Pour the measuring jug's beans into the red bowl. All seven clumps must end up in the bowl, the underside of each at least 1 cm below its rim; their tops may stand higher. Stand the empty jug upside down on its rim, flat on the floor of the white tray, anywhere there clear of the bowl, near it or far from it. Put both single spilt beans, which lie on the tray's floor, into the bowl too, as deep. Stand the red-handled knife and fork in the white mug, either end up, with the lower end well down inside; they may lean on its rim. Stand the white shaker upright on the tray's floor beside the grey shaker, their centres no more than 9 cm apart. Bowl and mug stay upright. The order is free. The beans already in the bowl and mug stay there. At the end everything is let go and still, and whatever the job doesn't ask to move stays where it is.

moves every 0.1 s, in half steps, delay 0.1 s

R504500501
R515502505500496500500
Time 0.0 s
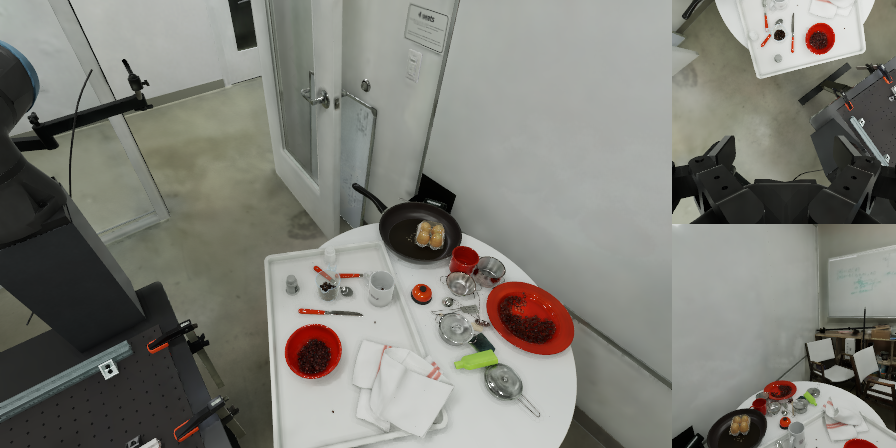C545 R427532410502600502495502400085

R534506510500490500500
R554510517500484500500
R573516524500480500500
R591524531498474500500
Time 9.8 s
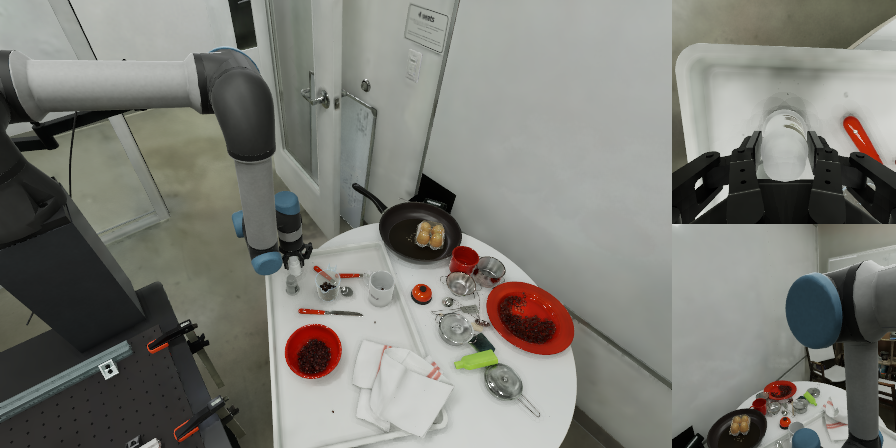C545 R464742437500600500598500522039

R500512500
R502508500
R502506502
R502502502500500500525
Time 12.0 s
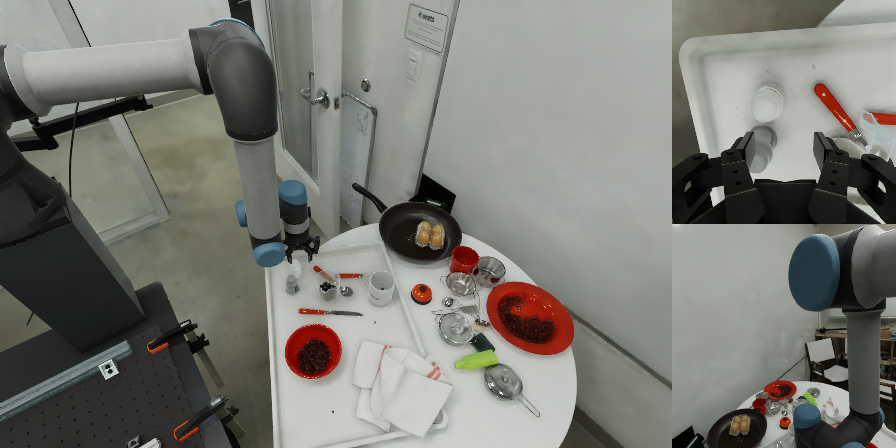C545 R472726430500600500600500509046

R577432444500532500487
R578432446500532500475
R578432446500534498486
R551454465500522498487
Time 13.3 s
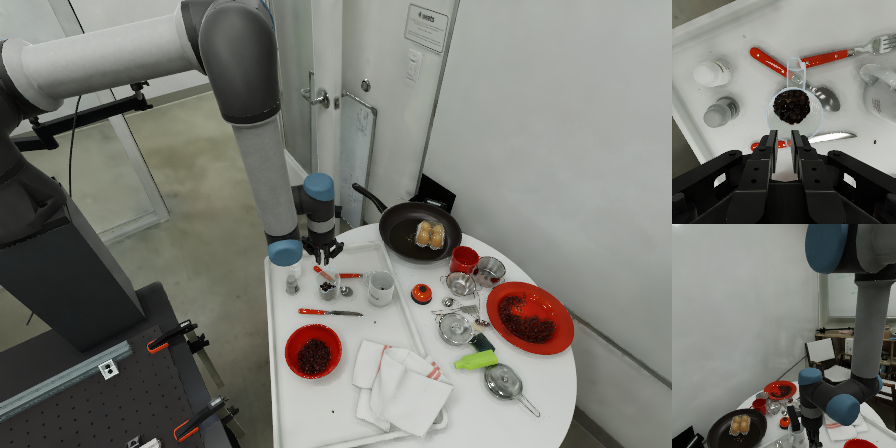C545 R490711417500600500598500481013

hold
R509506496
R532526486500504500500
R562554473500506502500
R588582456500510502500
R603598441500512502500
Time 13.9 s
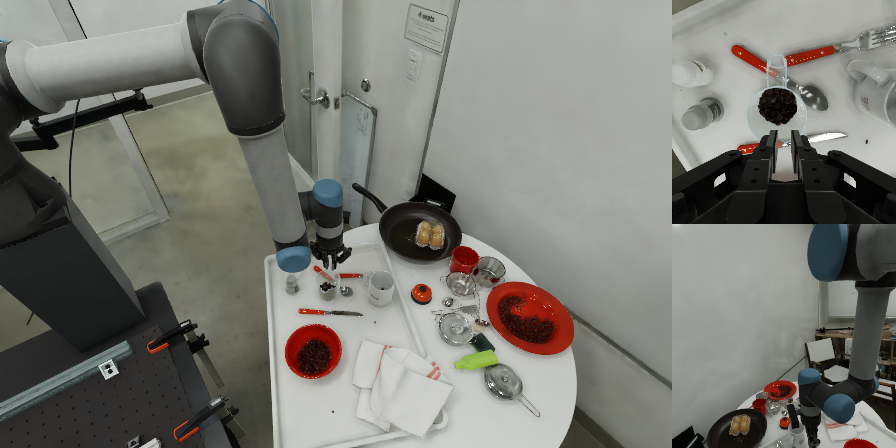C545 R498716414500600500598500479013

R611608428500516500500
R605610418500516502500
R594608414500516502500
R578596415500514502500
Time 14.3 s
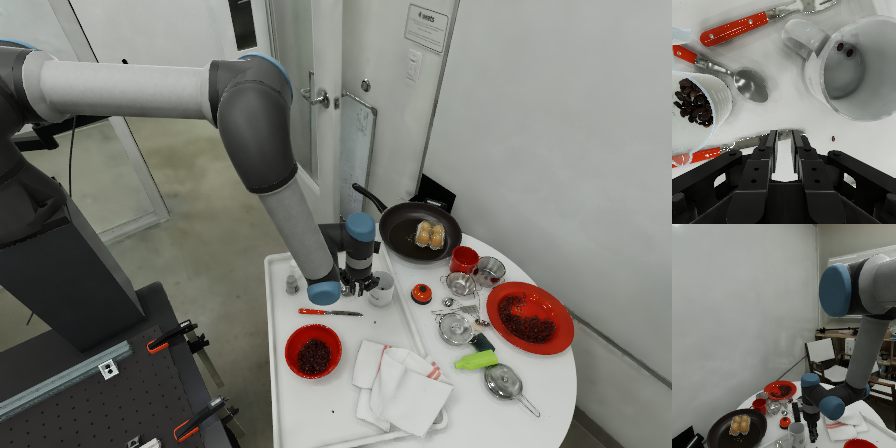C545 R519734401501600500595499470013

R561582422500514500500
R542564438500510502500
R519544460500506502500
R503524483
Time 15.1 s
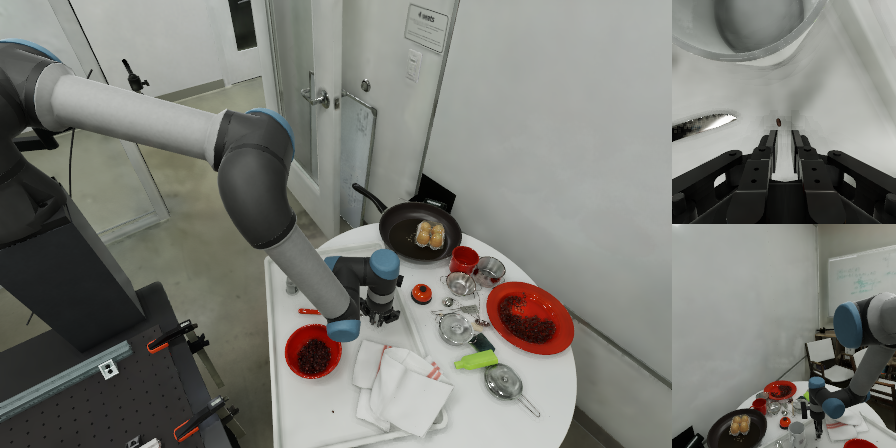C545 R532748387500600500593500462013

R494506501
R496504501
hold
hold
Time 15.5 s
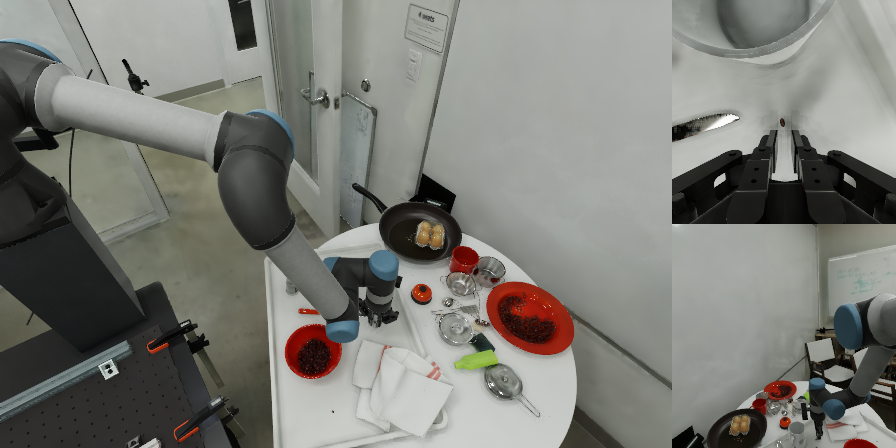C545 R531749387500600500593500462013

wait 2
R501502504
R501504506
R503504508
R503504508
R504504509
R501504508
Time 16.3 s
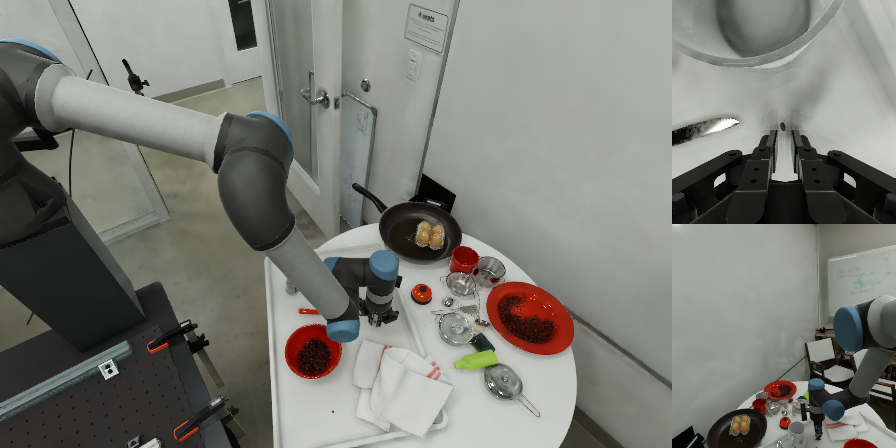C545 R531749388500600500593500462013

R501502506
R501502506
R501502508
R501502508
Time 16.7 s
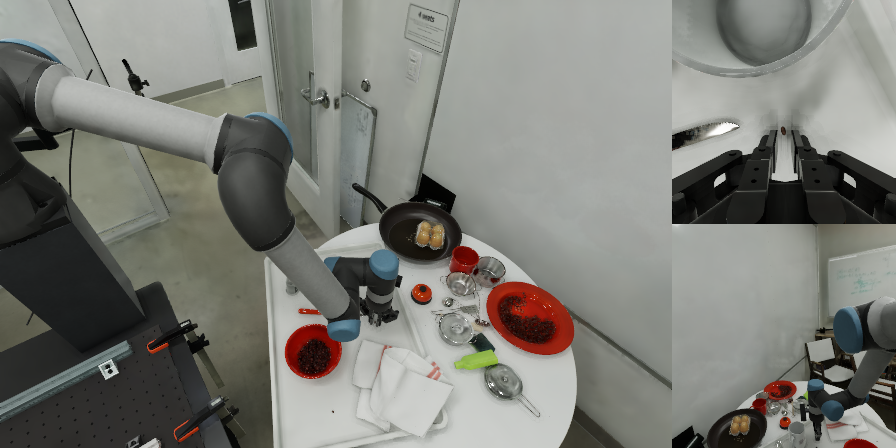C545 R531750388500600500593500462013

R501502506
R503502506
R501504506
R501502506
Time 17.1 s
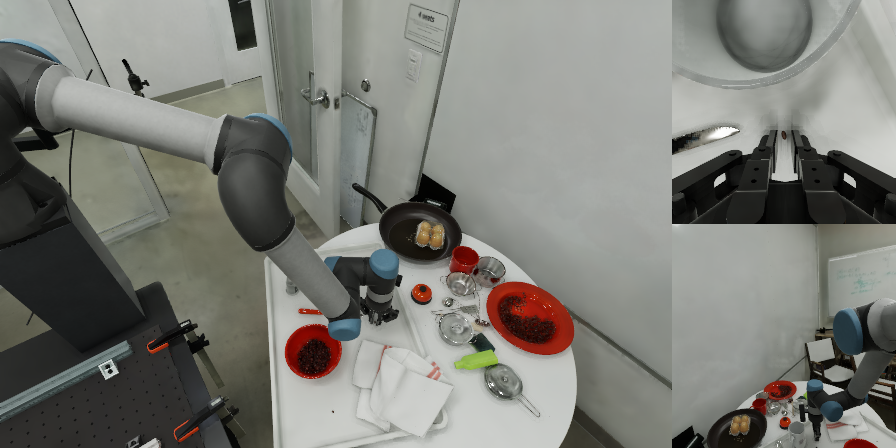C545 R532750389500600500593500462013

R501504504
R500504502
hold
R500502502
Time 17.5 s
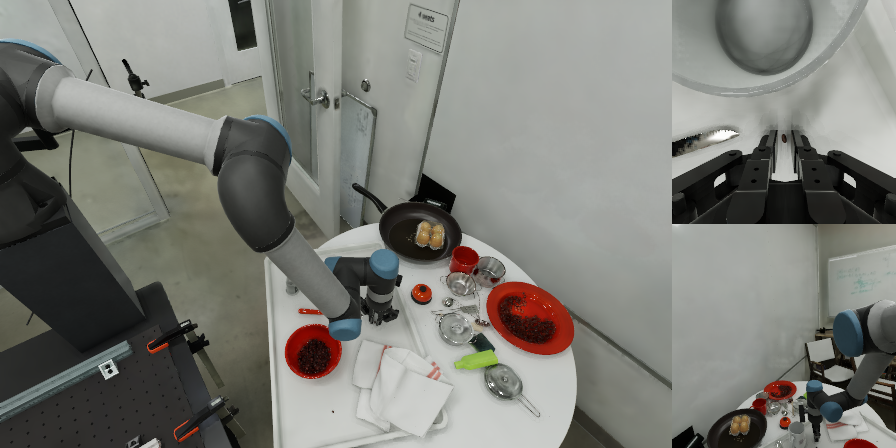C545 R532751390500600500593500462013

R502502502
hold
hold
hold
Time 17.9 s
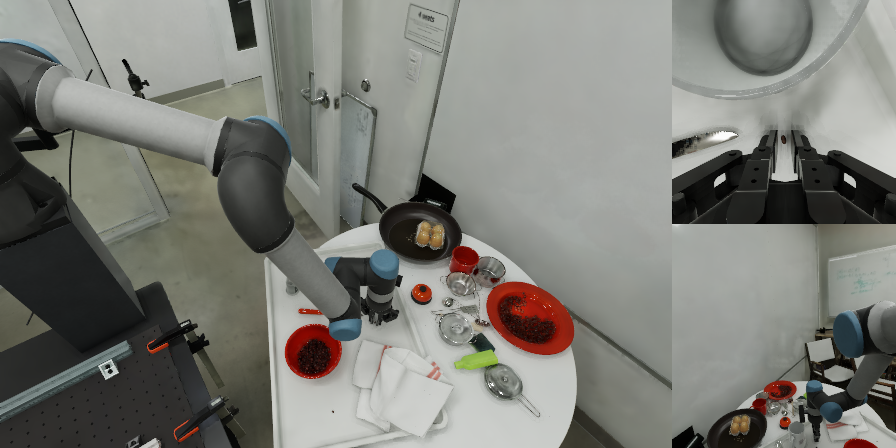C545 R532751390500600500593500462013

hold
R498496500
R498492500
R500494500
R506494501
R508494501
R504496501
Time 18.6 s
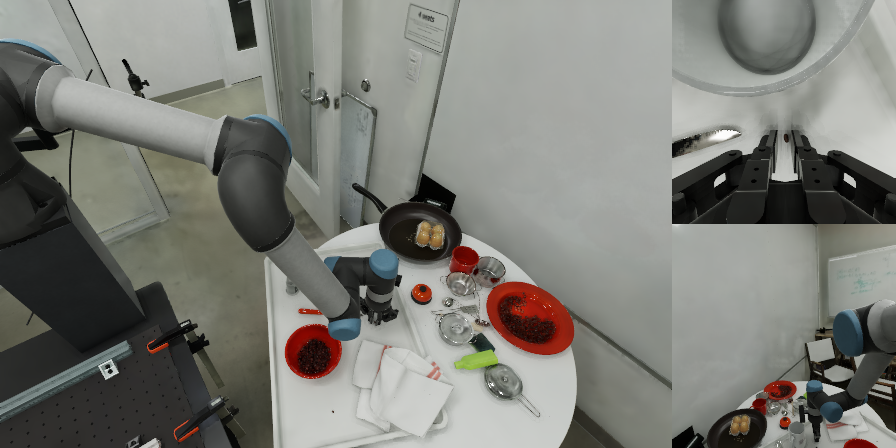C545 R531751390500600500593500462013

R504498499
R504500499
hold
R502502500
hold
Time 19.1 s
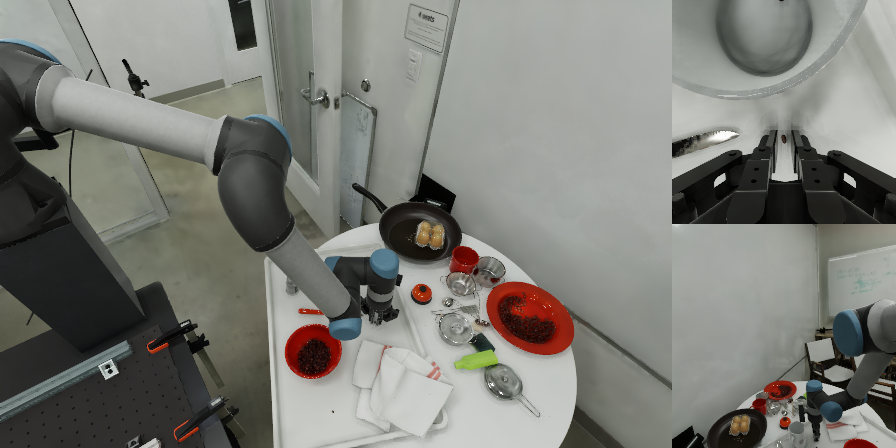C545 R532751390500600500593500462013

R498504500
R498504500
R498504500
hold
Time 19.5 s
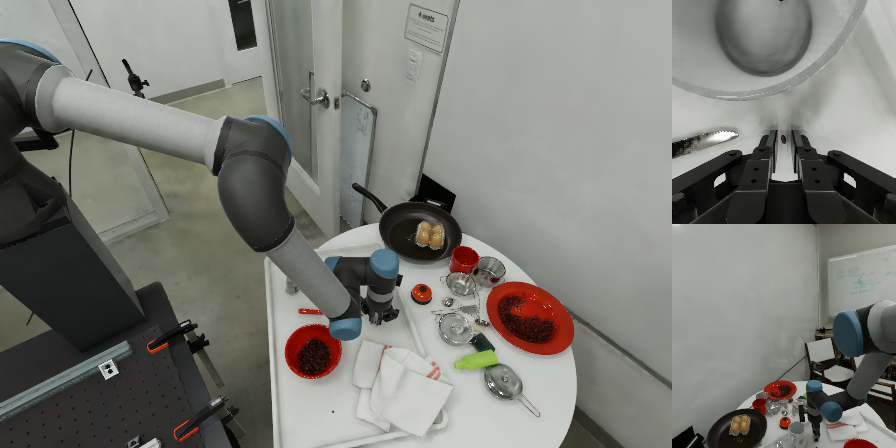C545 R532751390500600500593500462013

hold
hold
hold
R500500500500500500489
R500500500500500500489
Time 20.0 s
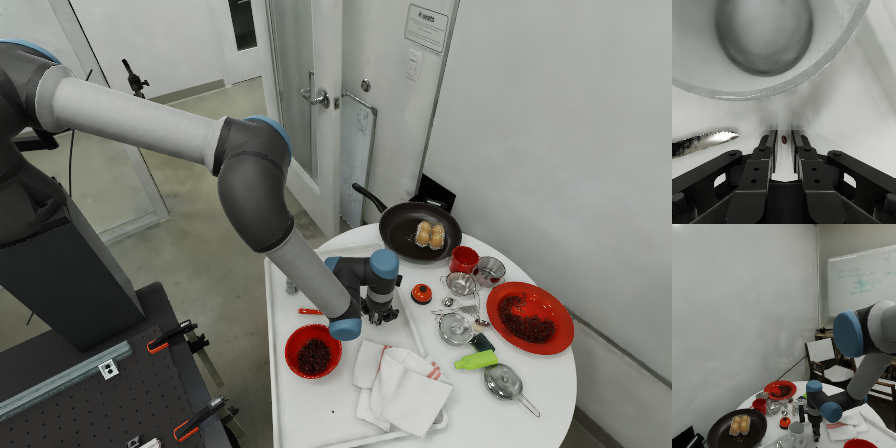C545 R532751390500600500593500462013

R500500500500500500489
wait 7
R500496500
R500492500
R480458489500496500496
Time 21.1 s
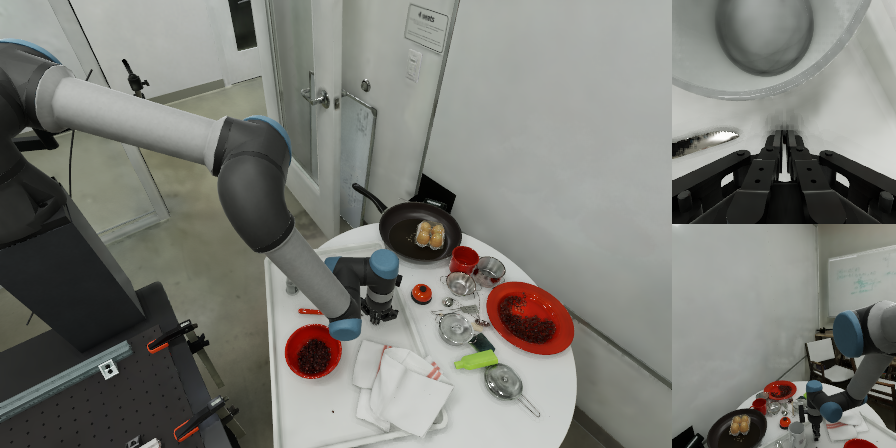C545 R531751390500600500593500462004

R462424478500490500496
R437408464500482498496
R431416457500478498496
R425422452500478498496
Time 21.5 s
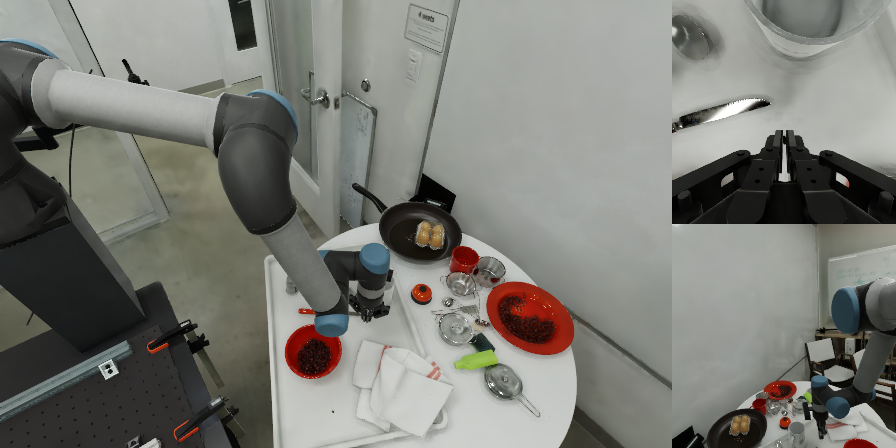C545 R522741386499600500595501469004

R425422452500478498496
R423424453500478498496
R424424450500478498496
R456448467500486498496
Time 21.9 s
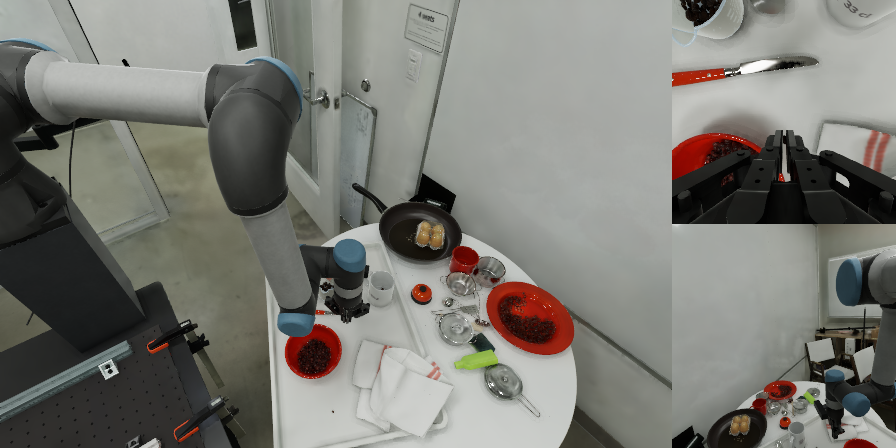C545 R506728378499600500599501483004

R487472484500494498496
R509492496
R508492497
R508492497
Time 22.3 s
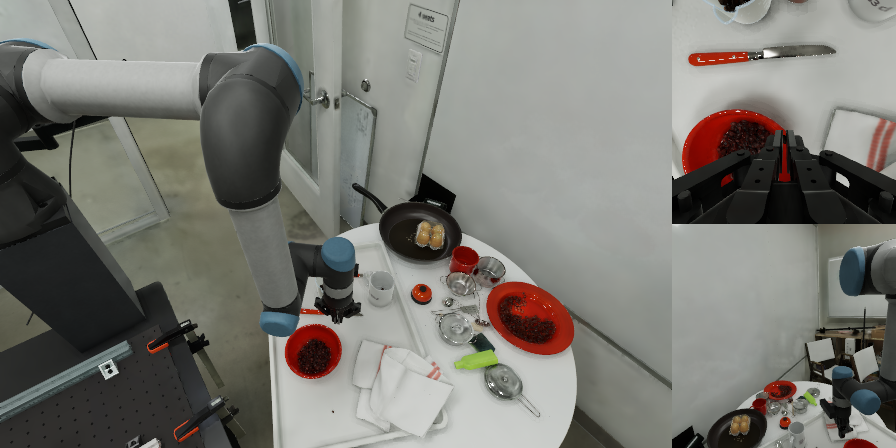C545 R502724375499600500599501487004

R508492497
R506494497
R504496497
hold
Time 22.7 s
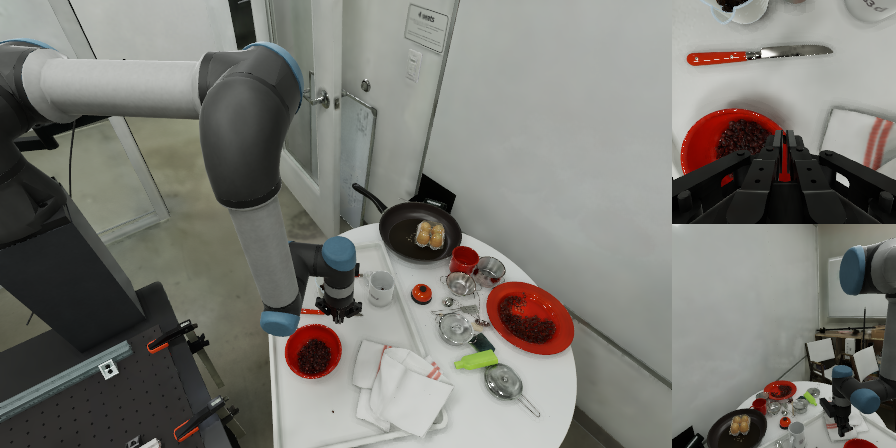C545 R502724375500600500599500487004

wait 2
R468540479500494500496
R403610446500486500496
R371638438500482500496
R410592461500488500496
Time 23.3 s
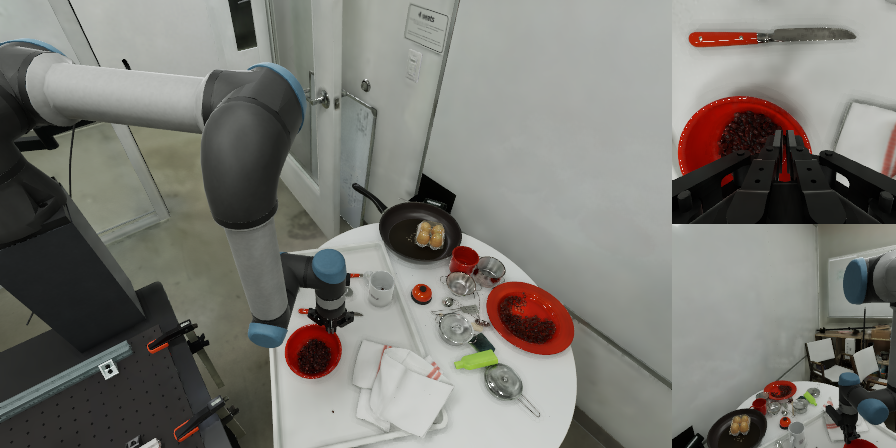C545 R494734369500600500600500492004

R466532492
R494506501
R494506503
R494506503
R494506503
R494504501
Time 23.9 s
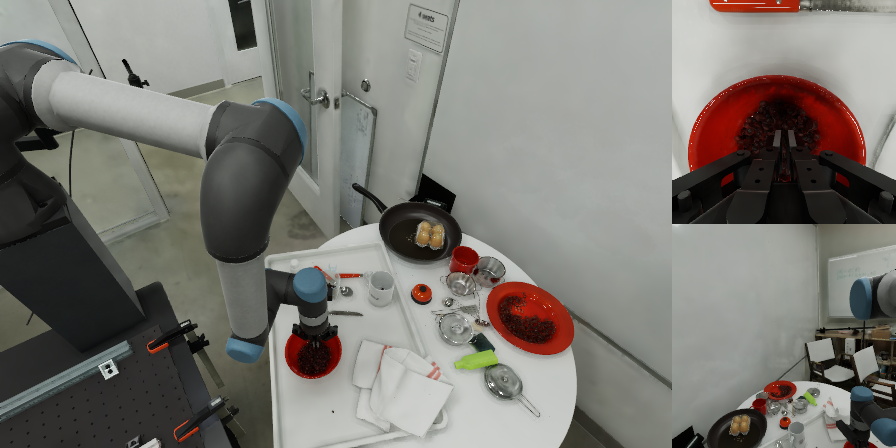C545 R486741366501600500600499496004

R496502501
hold
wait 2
R498500500500500502514
R498500500500500502510
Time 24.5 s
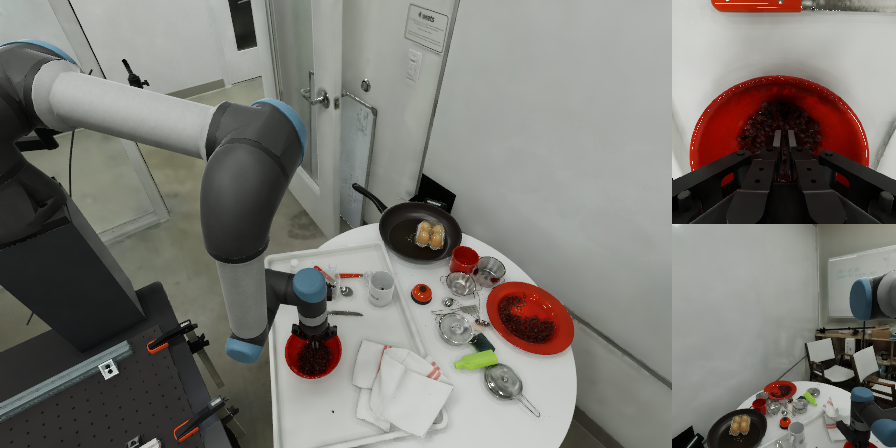C545 R486742366500600500600500496004

R500500500500500500510
R504498499
hold
hold
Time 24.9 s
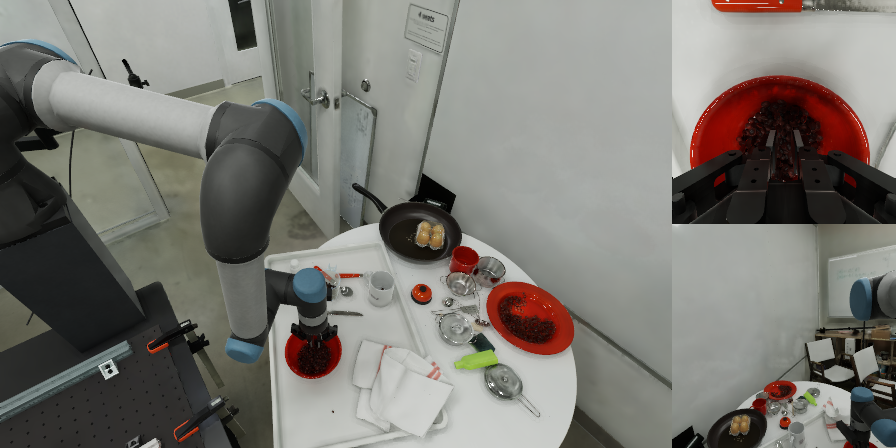C545 R486742366500600500600500496014

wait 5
R507466482500494500500
R514432463500488500500
R523416435500480500500
R529424422500476500500
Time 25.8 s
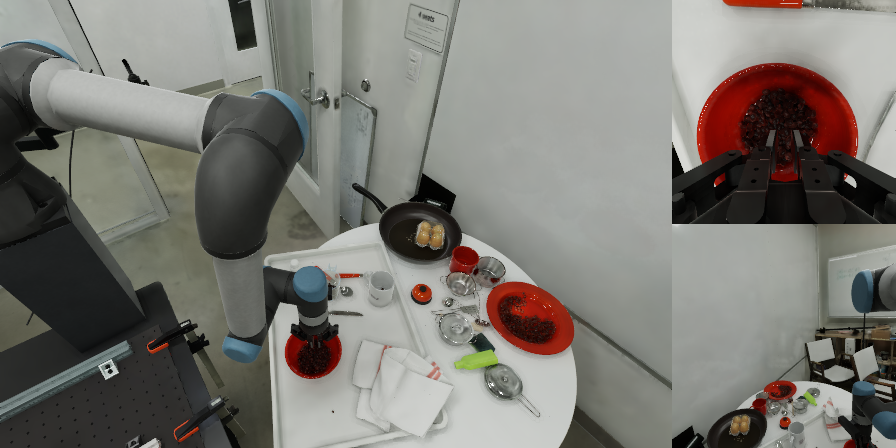C545 R487735363500600500600500501014

R531432411500474500500
R531430411500474500500
R531432411500474500500
R533430411500472500500
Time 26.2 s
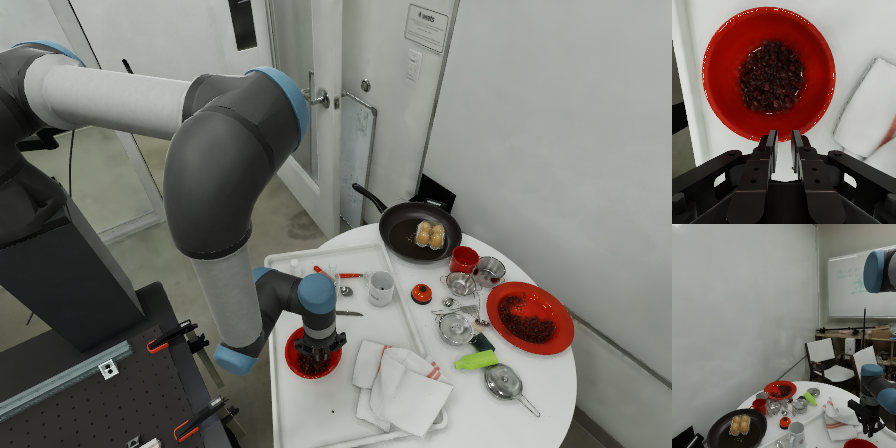C545 R492722347500600500599500517014

R531432411500472500500
R533430411500472500500
R520456442500484500500
R512478474500494498500
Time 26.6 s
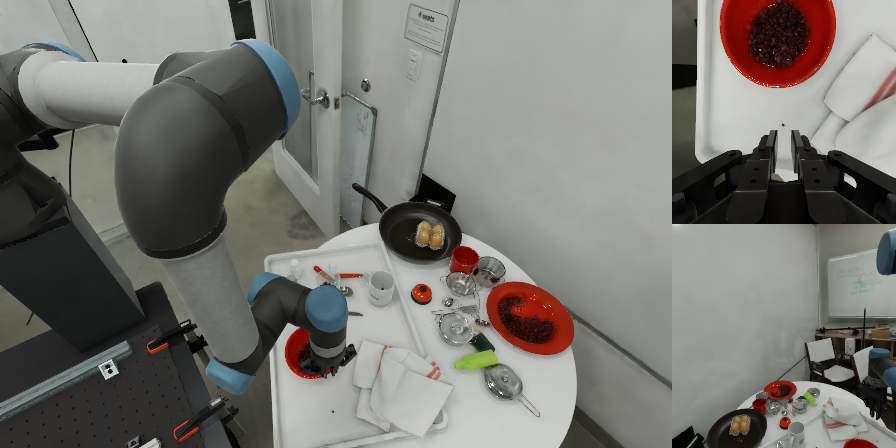C545 R497711332499600500594500533014

R502498498
hold
hold
hold
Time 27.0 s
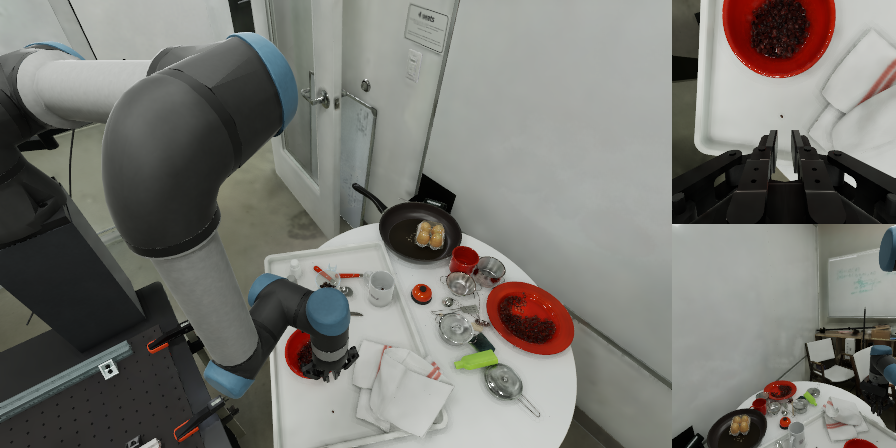C545 R498709331500600500594500534014

R505516493500498500500
R515562479500494500500
R522620466500488500500
R519666458500484500500
R508676462500484502500
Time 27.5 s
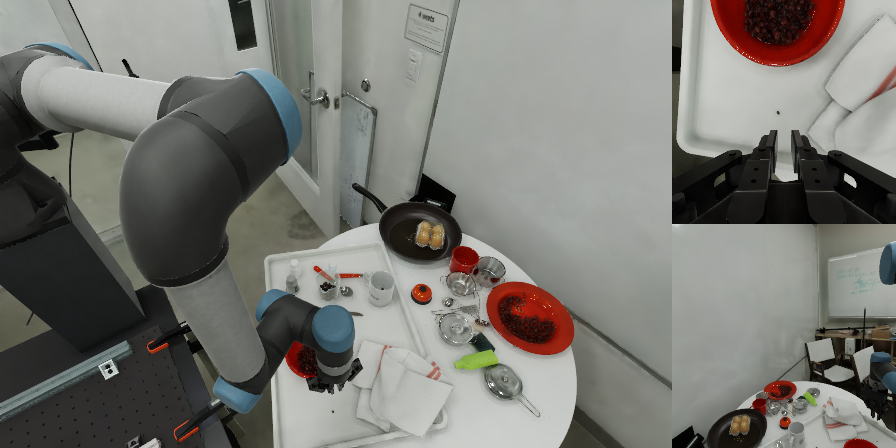C545 R501722326501600500592500539014

R497658470500486502500
R491610483500490502500
R493554493
R496516499
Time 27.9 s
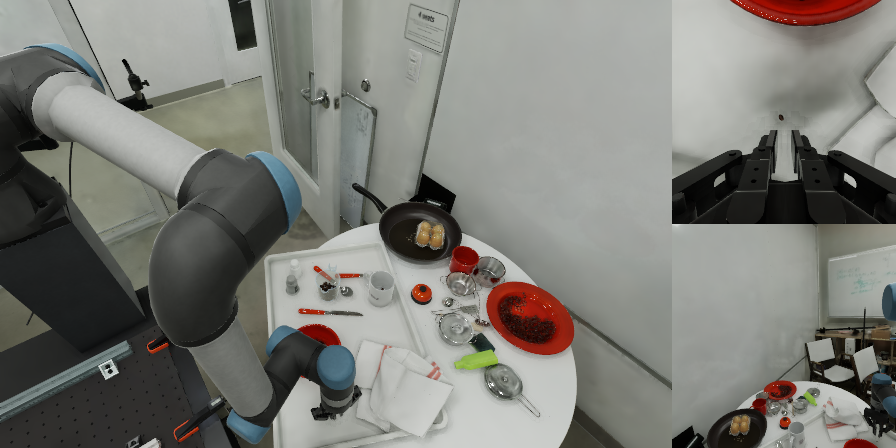C545 R501747321500600500589500546014

R496504501
R496504501
R496504501
R496504501
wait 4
R498502502
R499504504
R497504505
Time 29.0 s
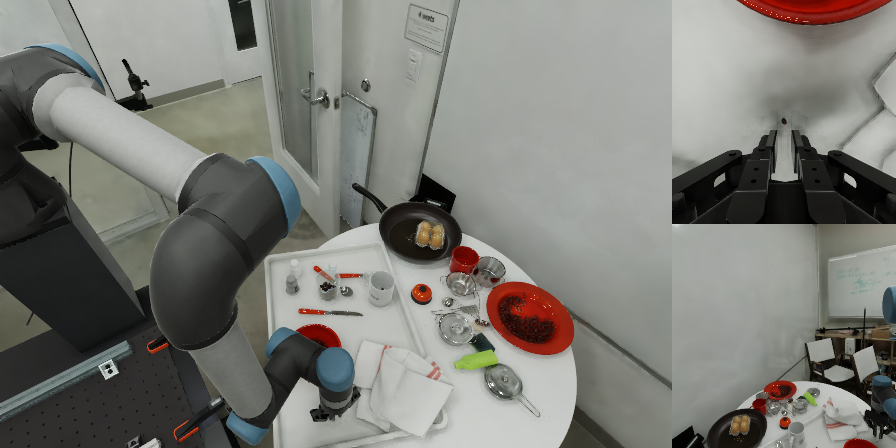C545 R501749321500600500589500546014

R497504507
R497504507
R499504506
R499504504
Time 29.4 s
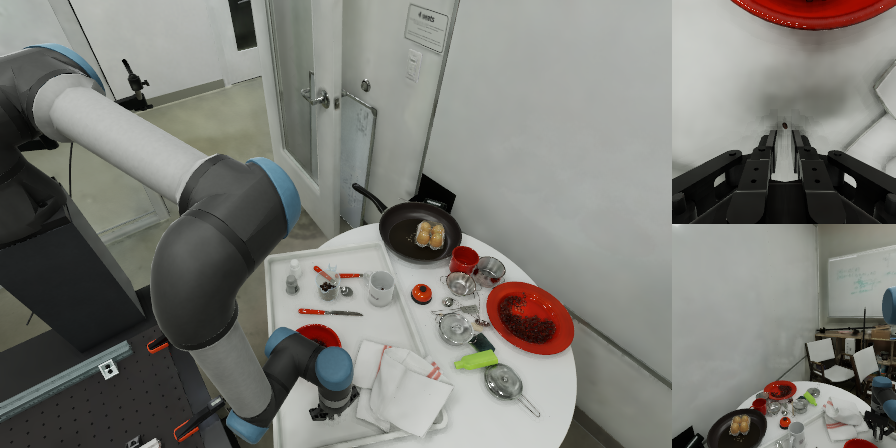C545 R500749322500600500589500546014

R499504506
R499504506
R499504506
R499504504
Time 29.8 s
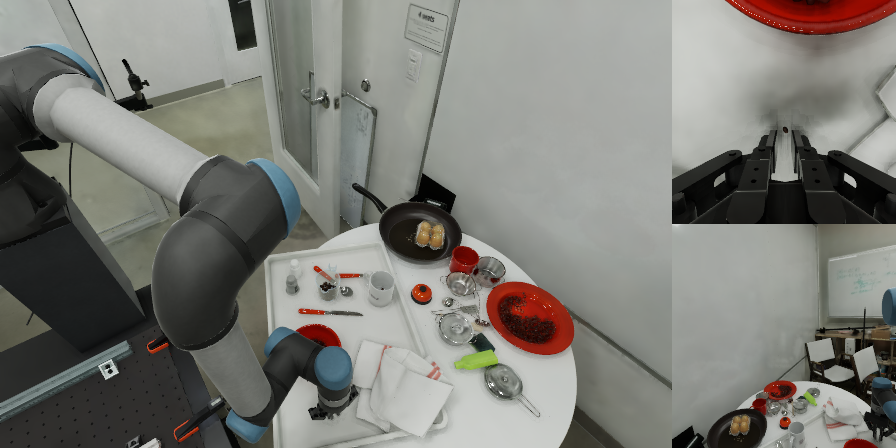C545 R500750323499600500589500546014

R499502504
R501502504
R503504504
R503504504
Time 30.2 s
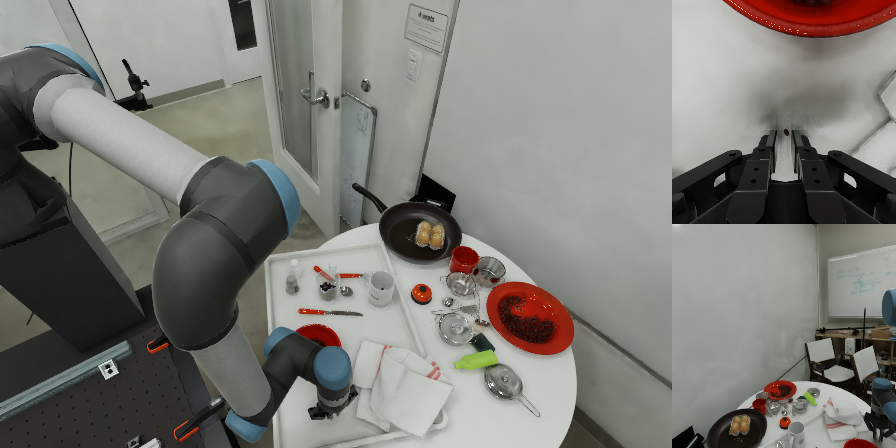C545 R499751323499600500589500546014

R502504502
hold
hold
hold
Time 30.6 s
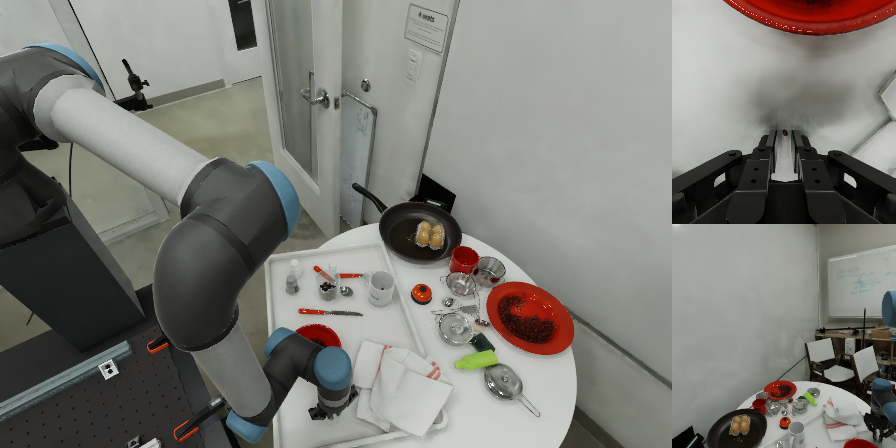C545 R500751323500600500589500546014

hold
hold
R498500502500500500488
R498500502500500500488
R500500502500500500489
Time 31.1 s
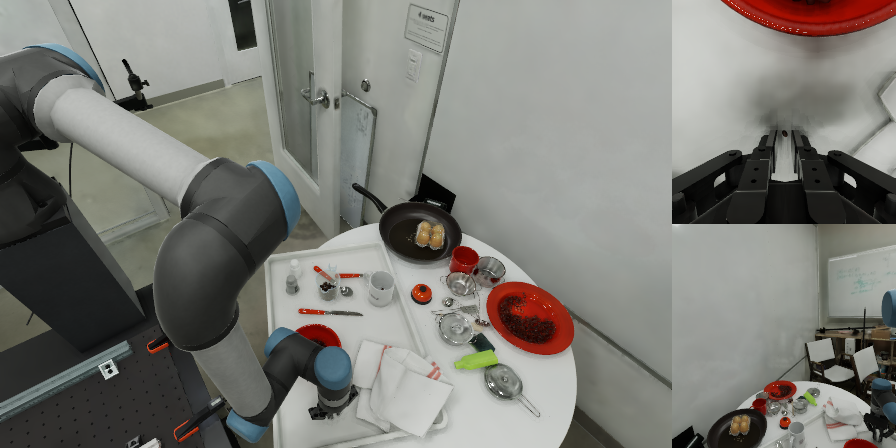C545 R499751323500600500589500546008

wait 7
R500496500
R500492500
R500458500
R502422500
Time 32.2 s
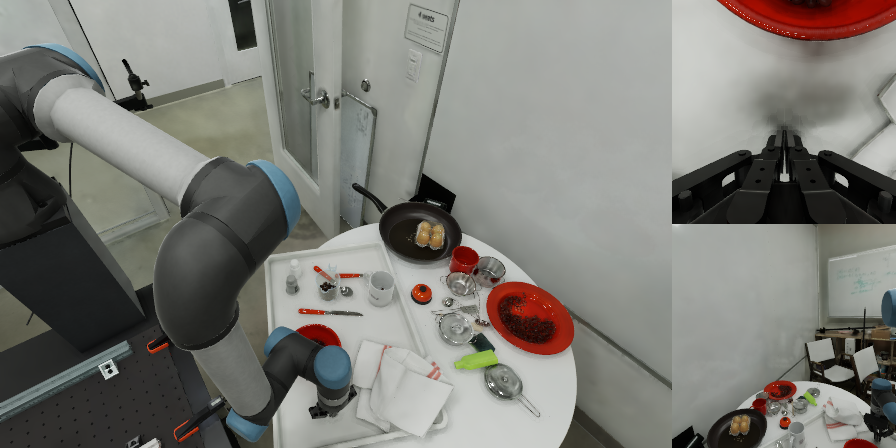C545 R499751324499600500589501546002

R506396497
R509394494
R509394494
R508392497
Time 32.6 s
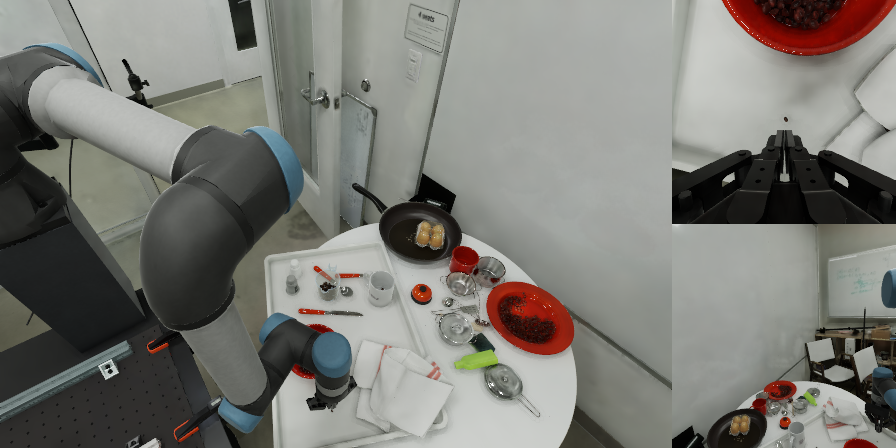C545 R498735324499600500589501546002

R507428495
R509466494
R509494494
R506494497
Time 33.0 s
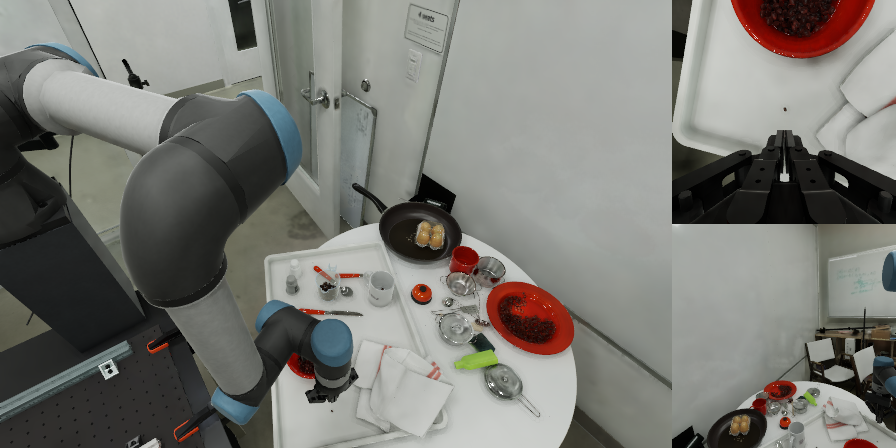C545 R499724324499600500589501546002

R504494497
R504496497
R506496497
R504496497
R504496497
R502498500
hold
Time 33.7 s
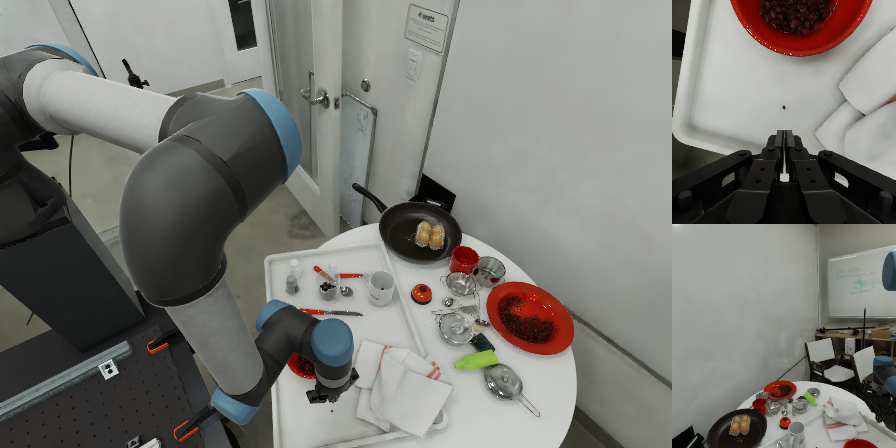C545 R499723323500600500589500546002

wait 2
R500498500500500500514
R500496500500500500511
R500496500500500500511
hold
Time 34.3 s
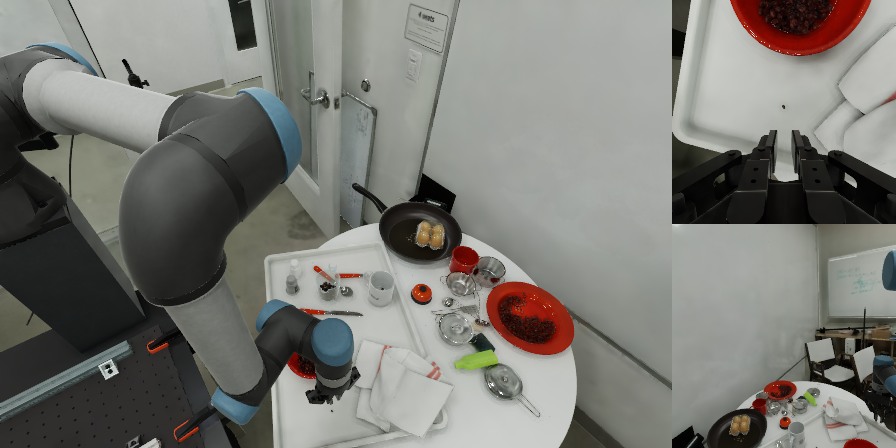C545 R500723323500600500589500546014

hold
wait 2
R502516500500494500500
R508552497500480500500
R509600494500462500500
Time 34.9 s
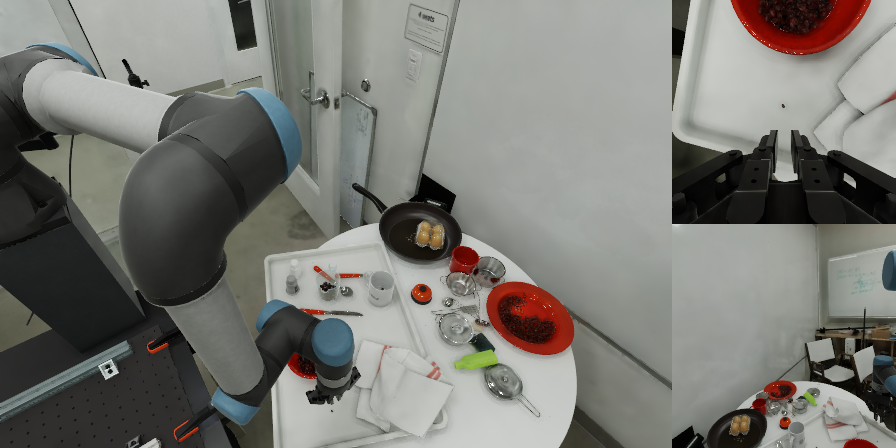C545 R500724323500600500588500548013

R506630497500450500500
R498628500500450502500
R492594503502464502500
R491550506502482502500
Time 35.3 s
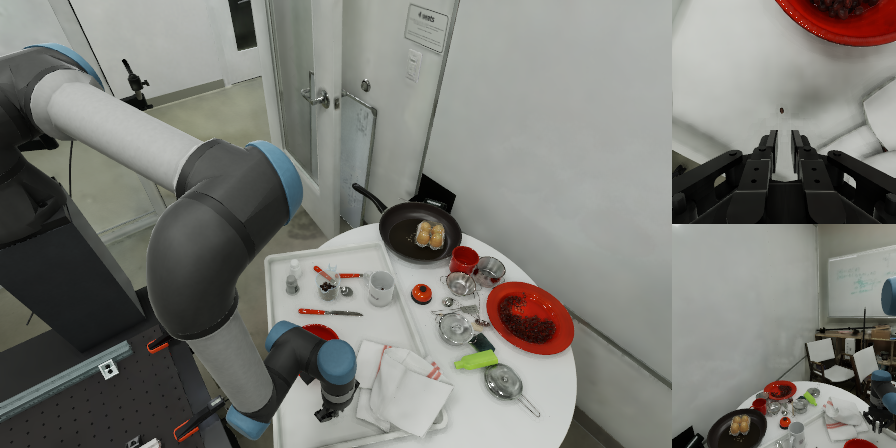C545 R502744322500600500571500571013

R491518506
R493508505
R492508503
R492508503
R492508503
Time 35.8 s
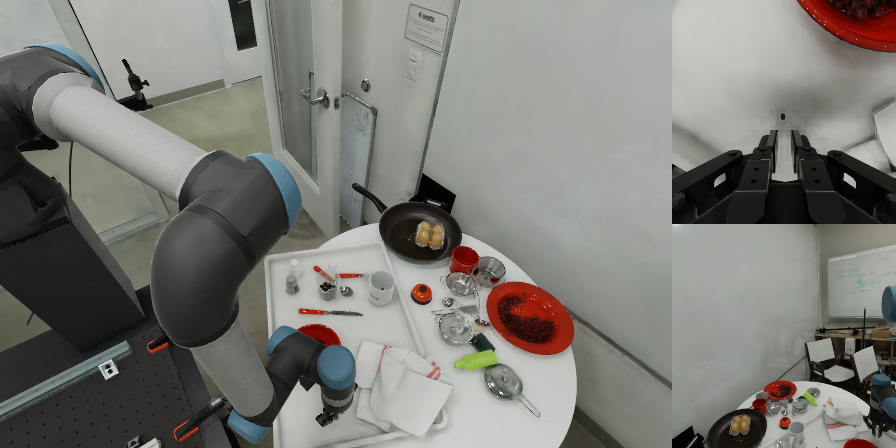C545 R502747322500600500567500574013

R494506503
R496504503
hold
hold
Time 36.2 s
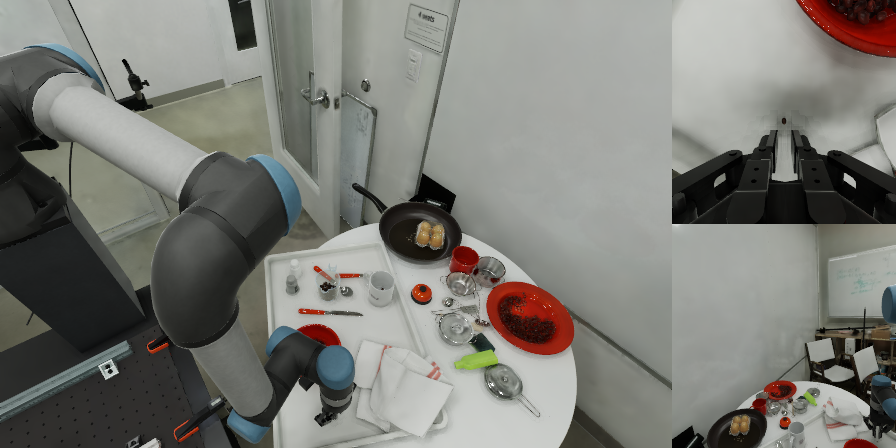C545 R501748323500600500567500574013

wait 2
R498502502
R496504503
R495506505
R495506505
R495504505
R496504503500502502500
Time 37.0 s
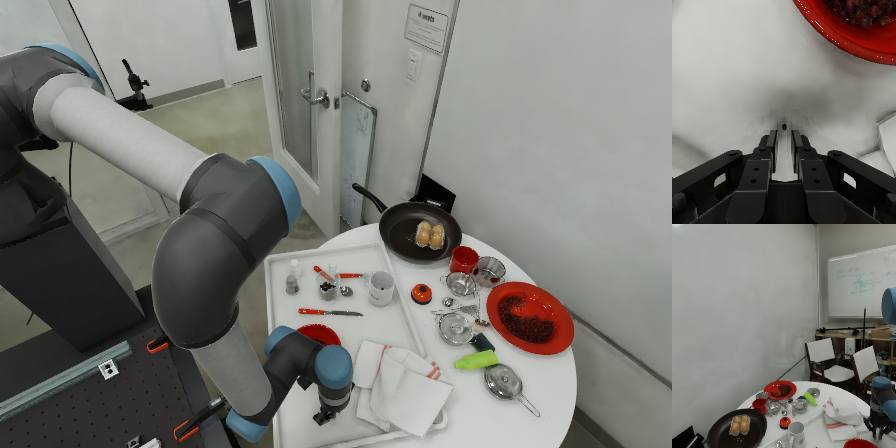C545 R500749323500600501567500574013

R496504503
R496504503
R497504505
R497504505
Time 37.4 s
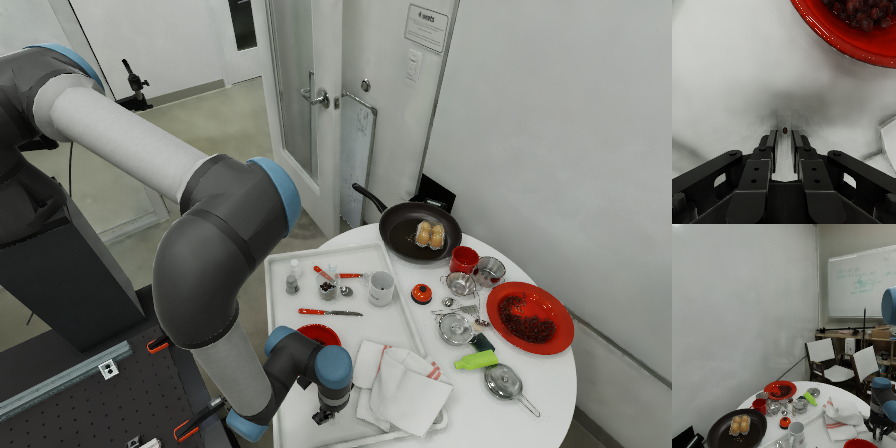C545 R499750324499600501568500574013

R497504505
R498504502
hold
R498504502
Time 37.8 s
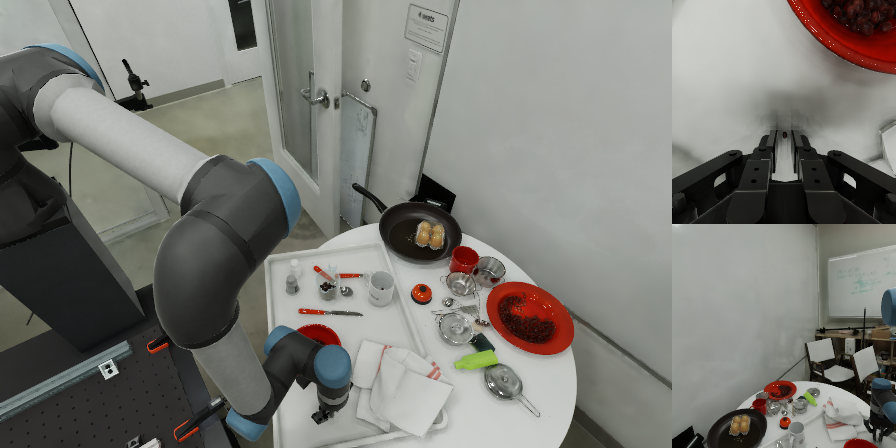C545 R499751324499600501568500574013

R500504502
hold
R502502500
hold
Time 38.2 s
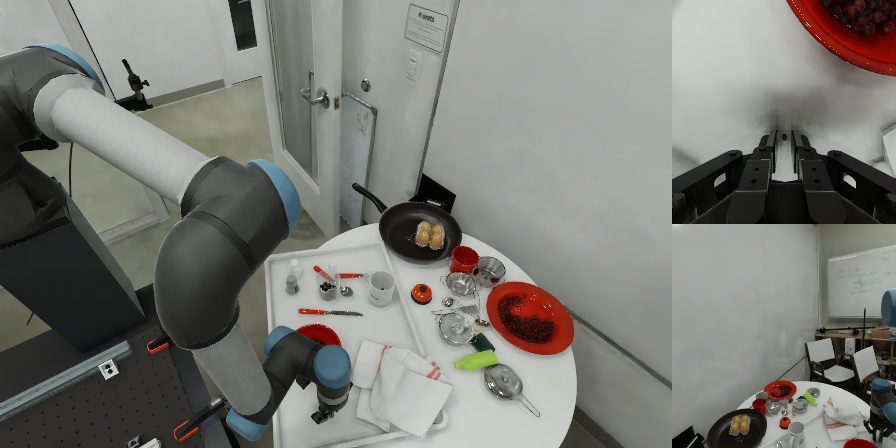C545 R499751324499600501568500574013

R500502500
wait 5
R500500500500500500489
R500502500500500500489
R500502500500500500489
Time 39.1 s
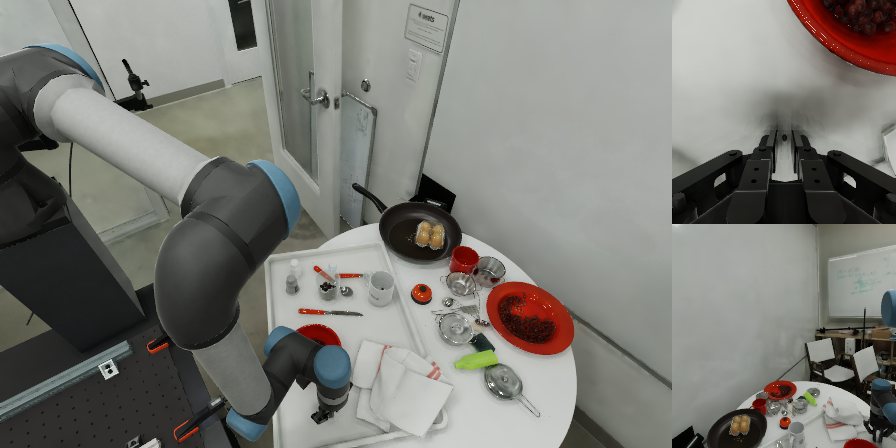C545 R499751324499600501568500574009

hold
R496496501
hold
R500500500
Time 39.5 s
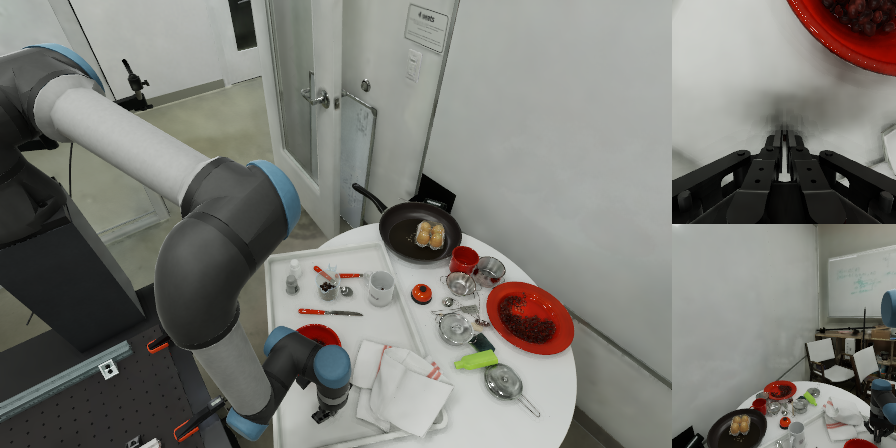C545 R499752325499600501568500574004

R500500500
hold
hold
hold
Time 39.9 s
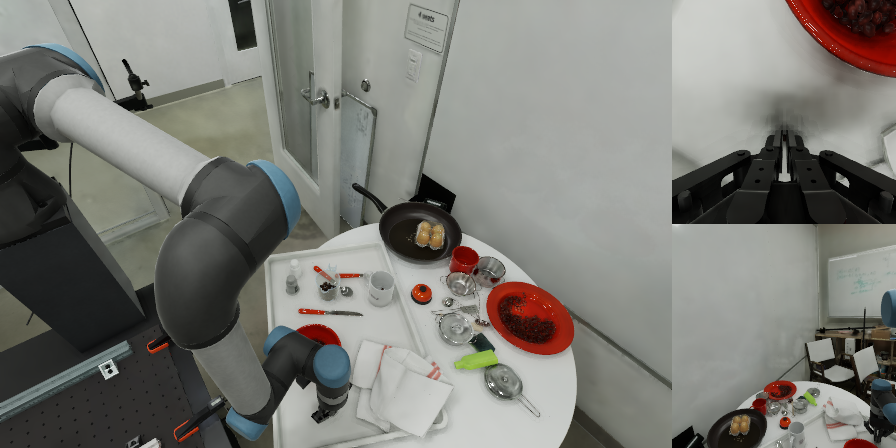C545 R499752325499600501568500574004

hold
R498464500500504500497
R498426500500510500497
R502396500500520500497
R506394497500526498497
